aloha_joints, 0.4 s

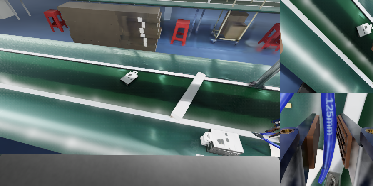R joints -42 -42 -123 121 50 -101, 221 -624 149, 0 0 -100, 100 -3 0, 16. L joints -86 10 -86 76 -137 110, 282 482 678, 56 0 -83, 47 -83 31, 75. Torso joints 49. Base. Camera 23 -1 684, 64 0 -77, 1 -100 0
[-1.494, 0.173, -1.493, 1.318, -2.390, 1.918, 1.00, -0.742, -0.727, -2.141, 2.117, 0.872, -1.768, 0.21, 0.049, 0.000, 0.000, 0.000]

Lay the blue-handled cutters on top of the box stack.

[-1.494, 0.173, -1.493, 1.318, -2.390, 1.918, 1.00, -0.607, -0.608, -2.222, 1.964, 0.943, -1.525, 0.02, 0.049, 0.000, 0.000, 0.000]
